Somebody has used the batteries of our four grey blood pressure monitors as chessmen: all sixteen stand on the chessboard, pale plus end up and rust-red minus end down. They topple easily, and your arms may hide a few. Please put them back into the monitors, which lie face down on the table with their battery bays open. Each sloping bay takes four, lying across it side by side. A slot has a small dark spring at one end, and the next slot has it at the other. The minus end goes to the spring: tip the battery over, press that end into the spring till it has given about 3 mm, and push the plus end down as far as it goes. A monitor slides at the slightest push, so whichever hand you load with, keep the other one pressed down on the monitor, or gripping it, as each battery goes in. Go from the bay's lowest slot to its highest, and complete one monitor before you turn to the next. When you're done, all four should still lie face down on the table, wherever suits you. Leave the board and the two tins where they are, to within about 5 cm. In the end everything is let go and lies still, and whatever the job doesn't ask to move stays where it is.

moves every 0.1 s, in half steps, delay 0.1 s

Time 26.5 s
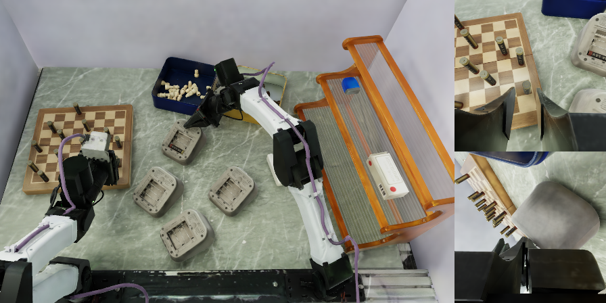C558 R482722413429569511562569462000 L432716381512532594599500488029

R683794437453518394500 L499494503
R683794437453518394500 L499494503
R683794437453518394500 L499494503
R683794437453518394500 L499494503
R683794437453518394500 L501496502
R683794437453518394500 L499496503
R683794437453518394500 L499496503
R683794437453518394500 L498496501
R683794437453518394500
R683794437453518394500
R683794437453518394500 L499506498
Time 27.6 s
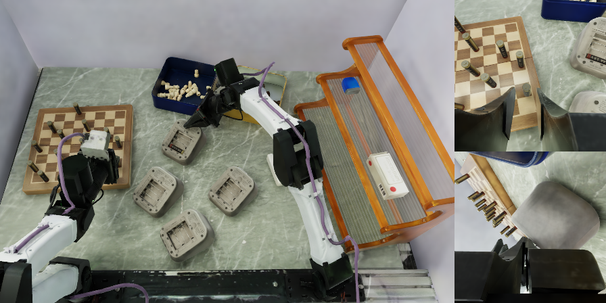C558 R482722413429569511562569462000 L432715382512531594599500487029

R683794437453518394500 L499506498
R683794437453518394500 L499506498
R683794437453518394500 L501512504
R683794437453518394500 L502516511
R683794437453518394500 L501528516497500499500
R683794437453518394500 L503530522498500501500
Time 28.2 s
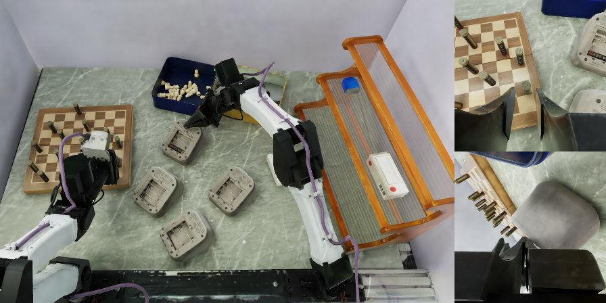C558 R482722413429569511562569462000 L432717382512534593599500487029

R683794437453518394500 L500520522500500500500
R683794437453518394500 L503510518
R683794437453518394500 L500494514507500500500
R683794437453518394500 L502486513510500500500
R683794437453518394500 L502486511509500499500
